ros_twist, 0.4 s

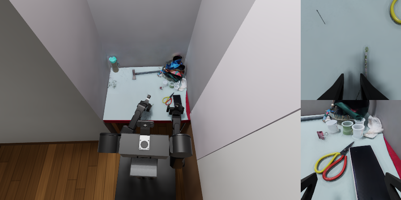R 438 -230 84, 94 0 -35, -2 -100 -4, 99. L 441 13 56, 52 -22 -82, -42 -91 -2, 23. Camera -189 -35 1363, 46 2 -89, 4 -100 0

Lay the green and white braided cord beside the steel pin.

right_twist: {linear: {x: 0.000, y: 0.000, z: 0.000}, angular: {x: 0.00, y: 0.00, z: 0.00}}
right_gripper: {position: 0.099}
left_twist: {linear: {x: 0.006, y: -0.045, z: -0.025}, angular: {x: 0.04, y: 0.12, z: -0.08}}
left_gripper: {position: 0.023}
